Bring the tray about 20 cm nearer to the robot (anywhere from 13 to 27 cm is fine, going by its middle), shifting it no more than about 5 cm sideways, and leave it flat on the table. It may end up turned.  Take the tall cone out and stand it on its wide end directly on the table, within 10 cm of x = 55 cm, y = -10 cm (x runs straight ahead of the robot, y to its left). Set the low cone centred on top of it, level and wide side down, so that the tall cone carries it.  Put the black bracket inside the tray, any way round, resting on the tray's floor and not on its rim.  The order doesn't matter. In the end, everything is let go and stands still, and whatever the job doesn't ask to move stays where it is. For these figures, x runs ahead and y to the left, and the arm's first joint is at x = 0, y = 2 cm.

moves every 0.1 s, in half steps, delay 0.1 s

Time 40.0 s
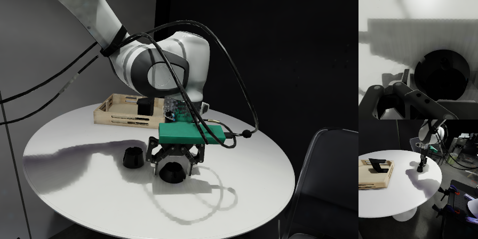C520 R506582354499600499401499485085e420456298

R496498498502500500460
R490498495500500500460
R489500493500500502460
R489500493500500500460
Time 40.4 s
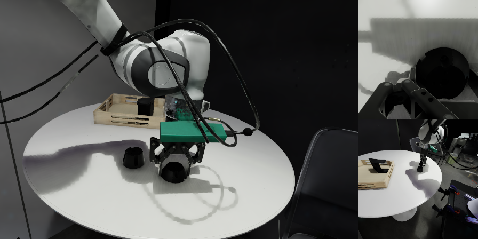C520 R506581355500600500401500485073e420455298

R489500493500500500460
R489500493
R489500493
R489500493
R489500493
R489486493
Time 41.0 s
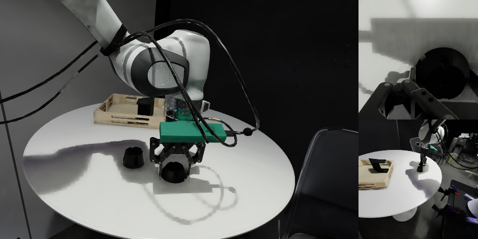C520 R506581355501600500401501485073e420455298

R491472493
R488456499498516502490
R486440503498532500490
R482434503496546502490
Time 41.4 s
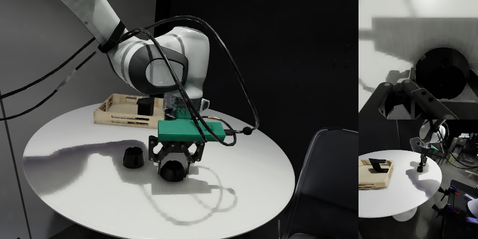C520 R505578355500600501401500490073e419454296

R480432501496554500490
R480442501496556500490
R480450499494558500490
R478460497494560502490
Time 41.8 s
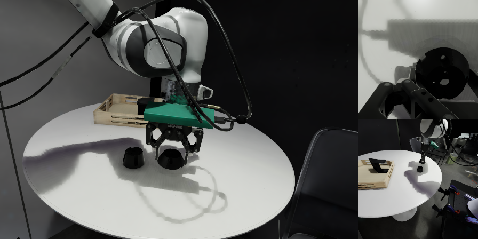C520 R503571357500600502401500516073e416451293

R478468497494560502490
R478472499494560502490
R478476499494560500490
R478478499494560500490
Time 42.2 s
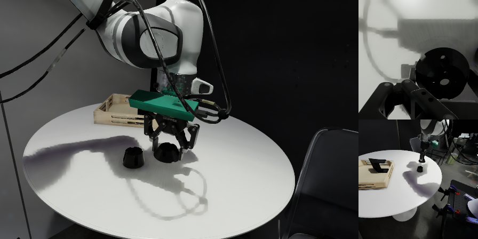C520 R500568359499600502410498543073e414450291

R476480500494560500490
R476482500494560500490
R478484499494560500490
R478484501494558500490
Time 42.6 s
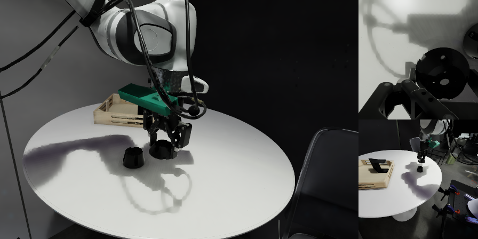C520 R496567360499600502426498567073e413449291

R478486501494558500490
R478486501494560500490
R478486501494560500490
R486486497494544500490
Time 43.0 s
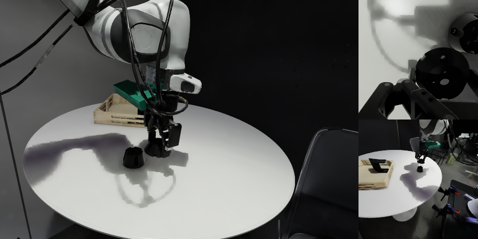C520 R493567362499600502447498585072e412449291

R488486497494540500490
R488486497494542498490
R488486497494540498490
R486486499496542498490
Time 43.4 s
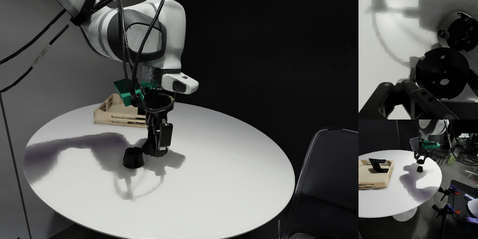C520 R491568363499600502464498593072e411449291

R484486499496544500490
R488486499496540498490
R492484497496528498490
R498484496496516498490
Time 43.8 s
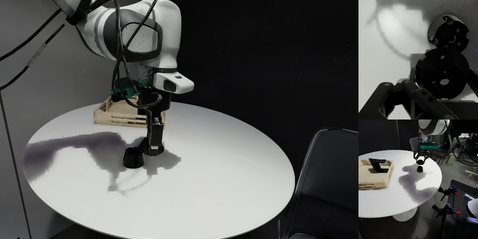C520 R489568364499600502480498598072e410449290

R502484494496510498490
R503486492496508498490
R502486494496506498490
R502486494496506498490
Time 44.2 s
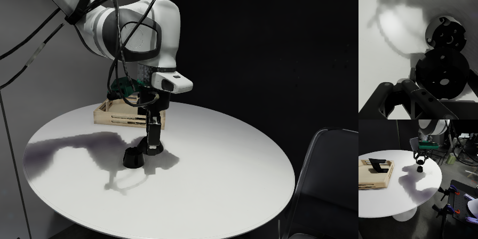C520 R489567364499600502483498598072e410448290

R500488496
R498490496
R498494498
hold
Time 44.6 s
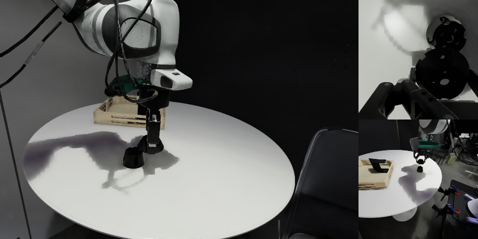C520 R489566363500600501485499599072e409448290

hold
hold
hold
R504500502
R504500502
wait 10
R482506503
R460508505
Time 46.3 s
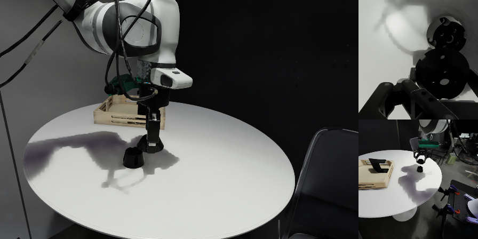C520 R489566363500600500485500599072e409448290

R440510508
R424512509
R432514506
R446514504
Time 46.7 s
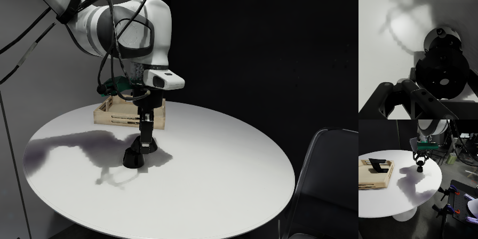C520 R482568364499600497484503599072e408448290

R466512500506502500490
R476512498508502499490
R482508499508502499490
R482504501508502499490
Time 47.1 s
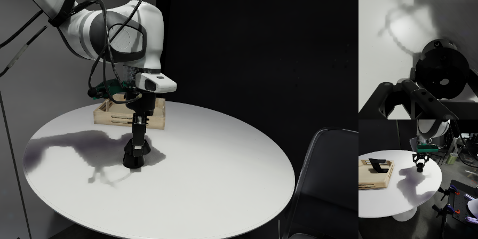C520 R480570364499600497484503599072e407448290

R482500503508502499490
R484498505508502499490
R484498505508502499490
R484498505508502499490
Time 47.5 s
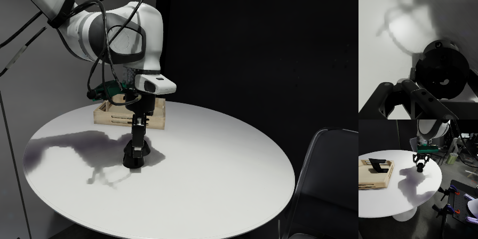C520 R480571364500600497484503599072e407448289

R484502503506502500490
R486506501
R492504499
R496504500
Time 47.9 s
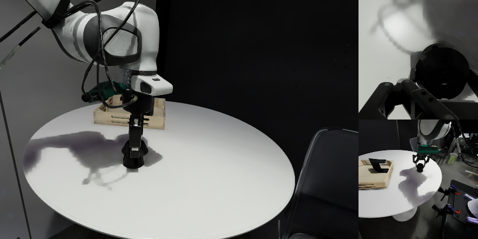C520 R478571364500600499485501599072e407447288

R498500500502500502515
R500500500502500502515
R500500502502500502515
R500500500502500502510
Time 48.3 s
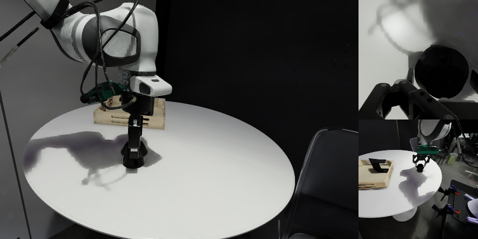C520 R478571364500600499485501599087e407447288

hold
hold
hold
hold
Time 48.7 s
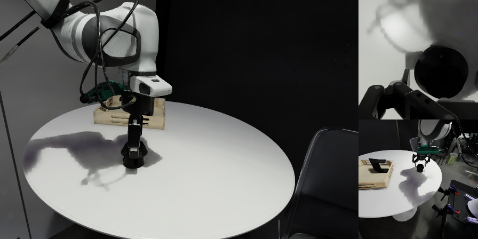C520 R478571364499600500486500599087e407447288

hold
hold
hold
R500472500
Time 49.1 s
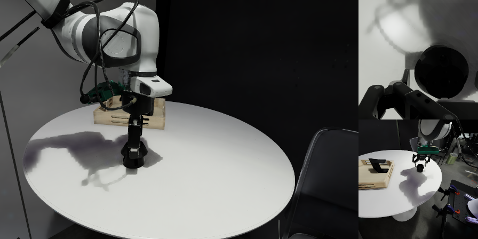C520 R478572364499600500485500599087e407447287

R500442500
R498418504
R496402502
R487404517494504498460
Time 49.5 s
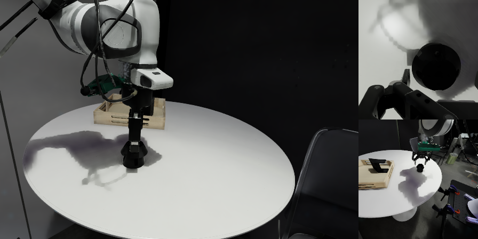C520 R477563366499600503483497598087e407445284

R478414530494508498460
R465440548492508499460
R458464563490508499466
R455484571490508497476
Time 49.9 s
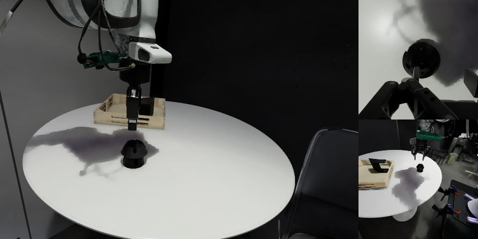C520 R473552372498600505484495599054e406444280

R457498577488510497486
R459506579488510497500
R461512583488510497500
R462512587490510497500
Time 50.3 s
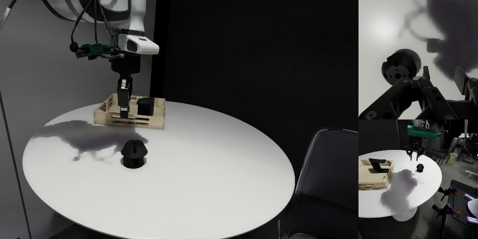C520 R465550383499600504485495599040e404445284

R462512587490510499500
R460512587490510499500
R460512589490510499500
R458512589490510497500
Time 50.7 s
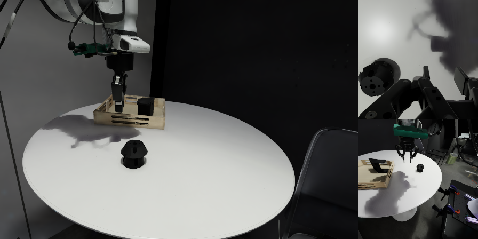C520 R458551394498600504486496599040e403448291

R456512589490510497500
R456514589490510497500
R456514591490510499500
R470514566490508499500
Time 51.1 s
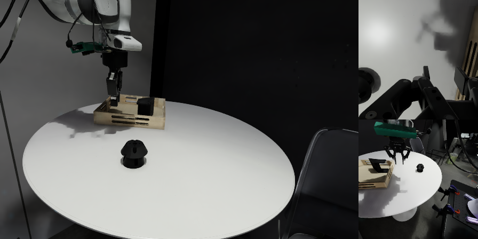C520 R450550406498600504488496599040e401451299

R474516562490508497500
R476516558492508497500
R472514556492510497500
R477514544492508497500
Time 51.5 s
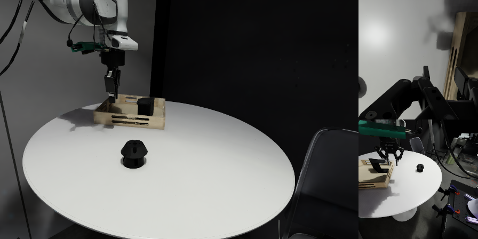C520 R447551414498600504489496599040e400455304

R479514539490508497500
R482514533490508499500
R482514533492508499500
R482516531492508499500
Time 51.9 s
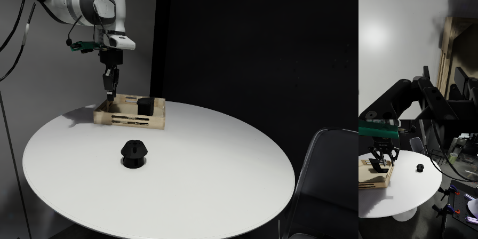C520 R444551418498600504490496599040e400457308

R484516527492506499500
R484516525492506497500
R484516525492506497500
R483516523492508497500
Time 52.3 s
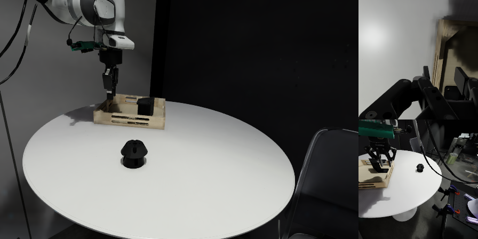C520 R443551421499600504490496599040e399459310

R485516519490506499500
R489516513490506499500
R491516511492506499500
R493516509492506497500
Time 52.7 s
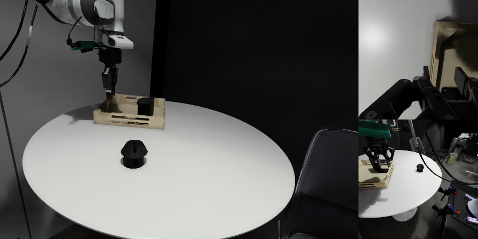C520 R442551423498600503490496599040e399460311

R492516507492506497500
R492516507492506497500
R494514506494506496500
R498510506496504496500
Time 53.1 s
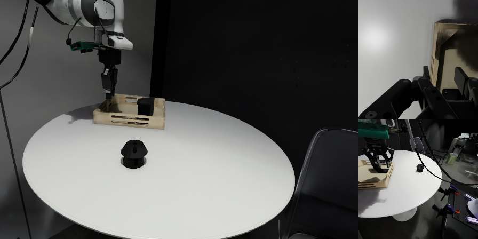C520 R441552423498600501492498600040e399461312

R502504502
R506498498
R508496495
R506496496
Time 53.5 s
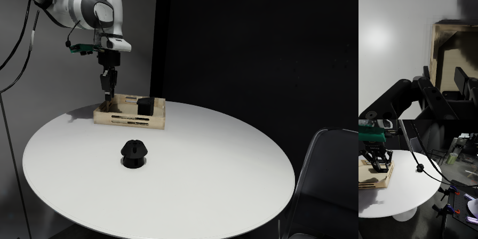C520 R441553424499600500493500600040e398462314

R502498496
R500498496
R498500496
R498500496
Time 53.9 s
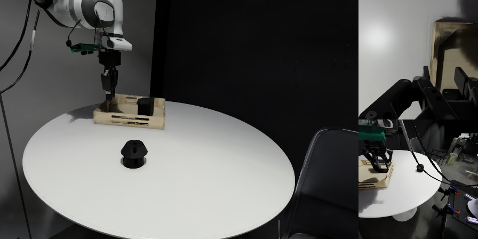C520 R441553424500600500493500600040e398462314

R498500496
R500500496
R500500496
R500500496
R500500496
R500500496
R500498496
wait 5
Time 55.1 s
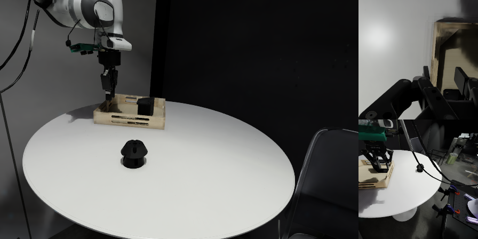C520 R441553424500600500493500600040e398462313

hold
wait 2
R498528502
R498552502
R496576504
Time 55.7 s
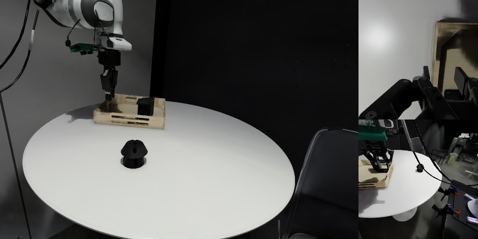C520 R441554423500600500493500600040e398462314

R497590510500500502500
R497592514
R497588518
R499570520
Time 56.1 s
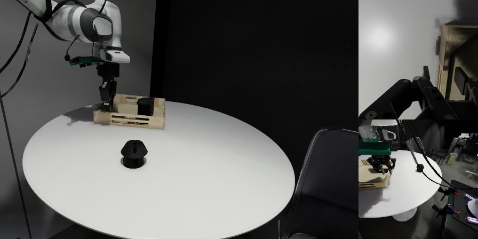C520 R441566421501600498493502600040e398464315

R499552520504502504500
R501532518506502504500
R501518518506502504500
R501512518504500504500
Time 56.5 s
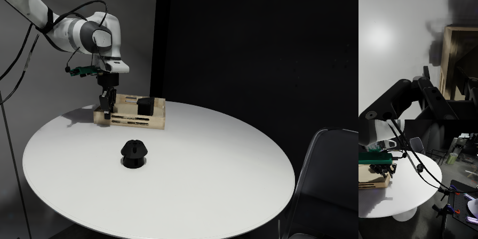C520 R441571422501600498494502600040e398466317

R499508516504500504500
R499508516504500504460
R499508516504500504460
R501510514504500504463
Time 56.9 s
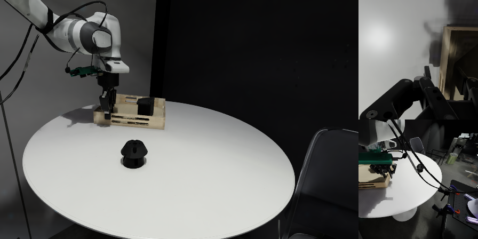C520 R440571422500600499494501600026e398466317

R503508512502500504474
R503506508500498502484
R502506504498498500490
R502506504498498500490
